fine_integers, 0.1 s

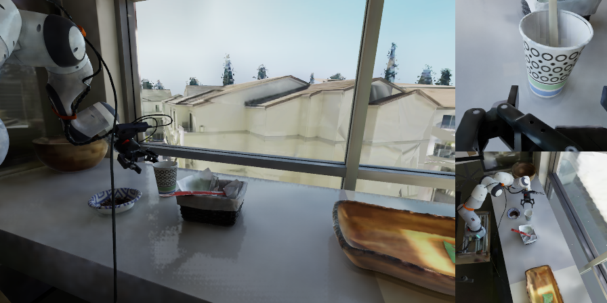R 540 181 84, -1 -88 -47, -100 1 0, 88. Camera -7 -470 343, 84 49 -23, 51 -86 1
53975,18130,8448,15507,-15603,9323,8780

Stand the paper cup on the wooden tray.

53990,14359,6652,15629,-15620,9322,8734
